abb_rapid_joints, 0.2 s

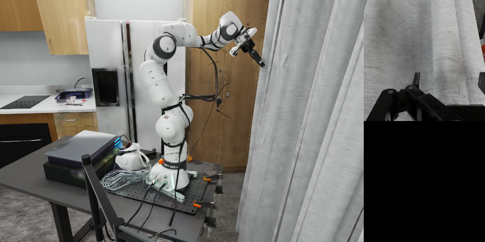R joints -5 -30 54 -109 -1 124 41, 347 483 583, 63 14 -76, -22 98 0, 79. Camera 349 -938 769, -30 88 -37, 95 32 0
MoveAbsJ [-4.7,-30.4,54.1,-108.7,-1.2,124.2,41.2], vmax, fine, tool0;
g_MoveTo 79.1;

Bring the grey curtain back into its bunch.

MoveAbsJ [-5.0,-29.9,54.5,-108.1,-1.1,123.8,41.3], vmax, fine, tool0;
g_MoveTo 44.9;
